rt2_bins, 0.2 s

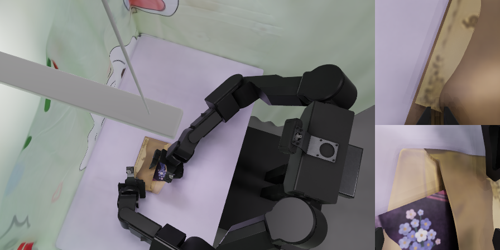R 446 156 34, 40 56 -73, 91 -11 41, 89. L 535 221 24, 20 -52 -83, -94 -34 -1, 10. Camera 299 258 1334, 8 -24 -97, -95 -32 0

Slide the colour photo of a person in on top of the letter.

0 133 128 128 128 128 128 27 128 128 128 128 128 128 231
